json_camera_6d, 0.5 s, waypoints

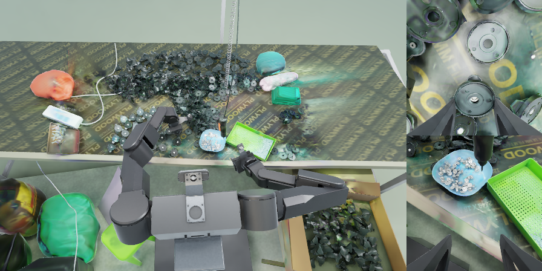R 170 108 1260, -35 -24 91, 87 -44 22, 54. L -152 -30 1451, 10 46 88, 31 83 -47, 41. Camera 1278, -2 -49 -87
{"right": {"position": [0.170, 0.108, 1.260], "rotation": [-0.343, -0.868, -0.360, 0.873, -0.436, 0.218], "gripper": 0.054}, "left": {"position": [-0.152, -0.030, 1.451], "rotation": [0.947, -0.316, 0.062, 0.307, 0.829, -0.468], "gripper": 0.041}}

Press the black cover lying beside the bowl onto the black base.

{"right": {"position": [0.170, 0.108, 1.259], "rotation": [-0.344, -0.868, -0.358, 0.875, -0.435, 0.215], "gripper": 0.055}, "left": {"position": [-0.148, -0.032, 1.447], "rotation": [0.943, -0.328, 0.048, 0.311, 0.826, -0.470], "gripper": 0.031}}
